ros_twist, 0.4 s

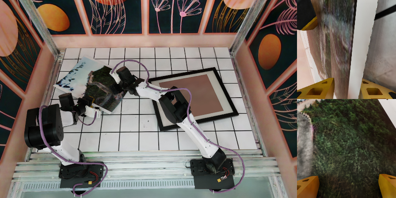R 480 176 14, 51 57 -64, 75 -67 0, 67. L 354 299 25, 72 -35 -60, -54 24 -80, 22. Camera -165 1 948, 50 -1 -87, -2 -100 0

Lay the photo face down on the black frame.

right_twist: {linear: {x: 0.000, y: 0.000, z: 0.000}, angular: {x: 0.00, y: 0.00, z: 0.00}}
right_gripper: {position: 0.068}
left_twist: {linear: {x: 0.000, y: 0.000, z: -0.002}, angular: {x: -0.01, y: 0.01, z: 0.01}}
left_gripper: {position: 0.005}
